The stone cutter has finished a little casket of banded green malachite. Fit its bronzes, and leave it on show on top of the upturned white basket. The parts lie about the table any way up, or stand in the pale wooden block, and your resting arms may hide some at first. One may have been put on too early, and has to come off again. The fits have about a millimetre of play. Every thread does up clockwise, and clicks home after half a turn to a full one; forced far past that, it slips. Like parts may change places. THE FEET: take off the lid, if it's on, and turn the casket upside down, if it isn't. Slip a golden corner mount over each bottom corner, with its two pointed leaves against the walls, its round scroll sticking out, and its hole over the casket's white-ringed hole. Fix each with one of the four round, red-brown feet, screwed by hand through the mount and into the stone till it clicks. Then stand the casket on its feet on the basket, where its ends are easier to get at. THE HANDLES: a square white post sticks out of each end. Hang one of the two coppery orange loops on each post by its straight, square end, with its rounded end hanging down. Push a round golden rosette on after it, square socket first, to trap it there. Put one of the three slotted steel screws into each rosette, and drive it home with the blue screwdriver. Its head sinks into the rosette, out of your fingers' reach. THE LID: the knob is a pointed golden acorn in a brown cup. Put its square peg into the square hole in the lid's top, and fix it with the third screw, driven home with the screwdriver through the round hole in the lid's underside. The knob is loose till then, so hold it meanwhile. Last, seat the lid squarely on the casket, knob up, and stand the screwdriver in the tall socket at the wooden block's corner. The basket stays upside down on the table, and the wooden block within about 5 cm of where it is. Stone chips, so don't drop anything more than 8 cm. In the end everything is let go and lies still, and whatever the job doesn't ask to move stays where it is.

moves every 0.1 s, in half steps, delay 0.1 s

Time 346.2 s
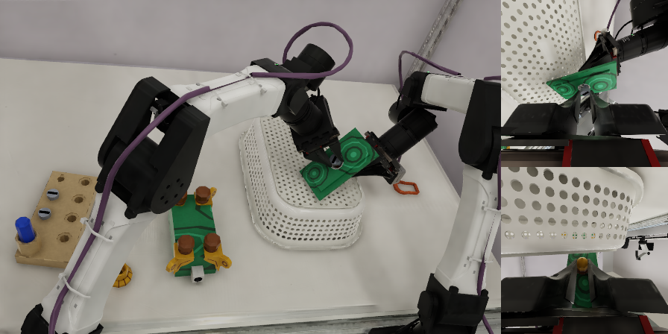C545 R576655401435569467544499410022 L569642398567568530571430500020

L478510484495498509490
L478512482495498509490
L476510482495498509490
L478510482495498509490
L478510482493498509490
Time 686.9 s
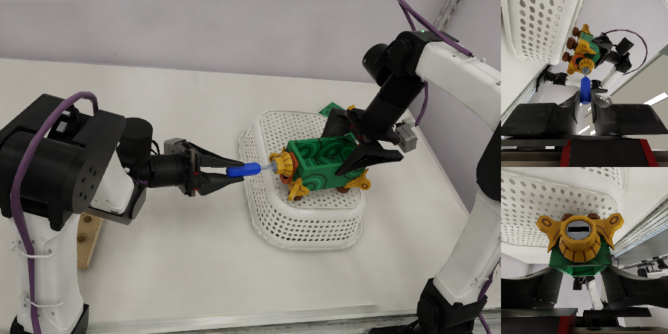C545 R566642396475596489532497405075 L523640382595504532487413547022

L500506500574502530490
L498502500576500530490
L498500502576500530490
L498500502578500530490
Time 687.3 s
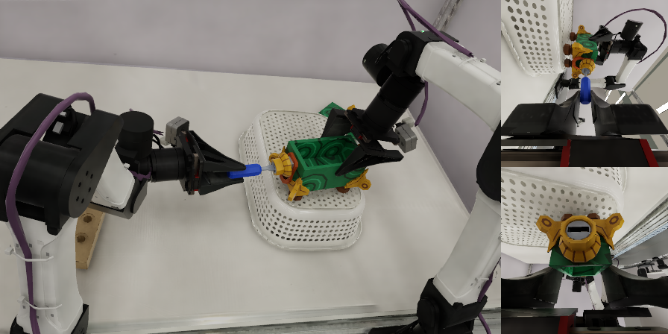C545 R566642396475596489532497405075 L523640382594504533498401515022

L498500502578500530490
L498500502578500530490
L498500502578500532490
L498498502578500532490
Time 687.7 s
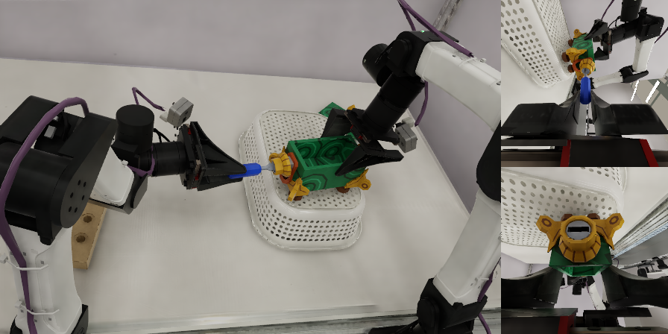C545 R566642396475596489532497405075 L523640382594503533512404476022

L497498504578500532490
L497498504578500532490
L497500504578500532490
L497498504578498532490
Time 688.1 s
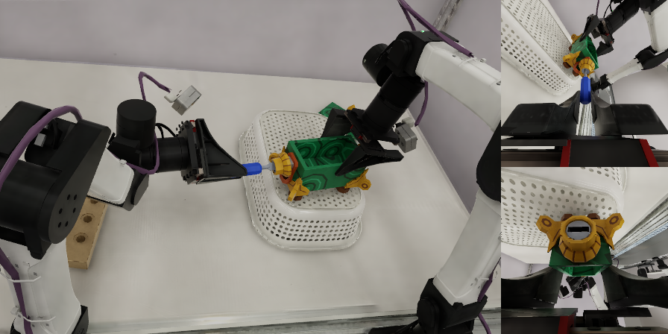C545 R566642396475596489532497405075 L524639382594503533522418447022

L497498504576498532490
L498500502574498530490
L499498496559500523490
L501498492546500517490
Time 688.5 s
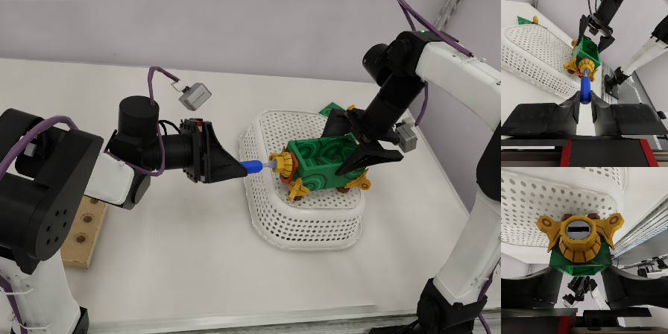C545 R566642396475596489532497405075 L524638382594504534530444423022

L499498492528498513490
L499498492519498509490
L499500492511498506490
L499500494508498503490
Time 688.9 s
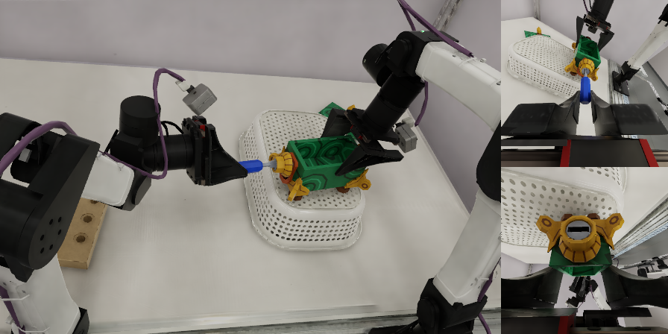C545 R566642396475596489532497405075 L524638382594504534532457416022

L499500492506498503490
L499500492
L499500494
L499500494
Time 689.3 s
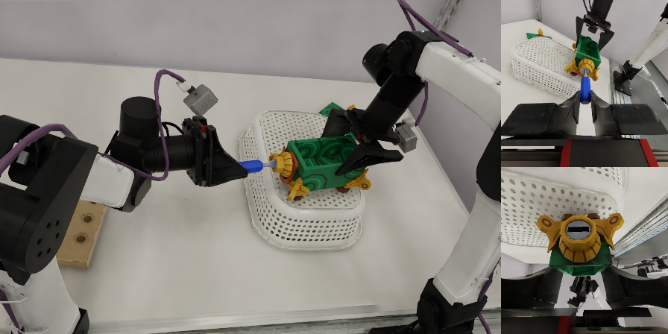C545 R566642396475596489532497405075 L524638382594504535533459415022

L499502496
L499502496
L499504496
L498502498
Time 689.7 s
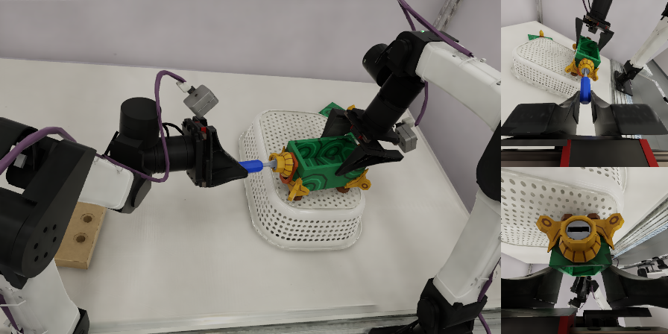C545 R566642396475596489532497405075 L524638381593504535534460415022

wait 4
L497504504519500507490
L497504508542500517490
L497502508565498524490
L499498506580498531490
L501496504586498532490
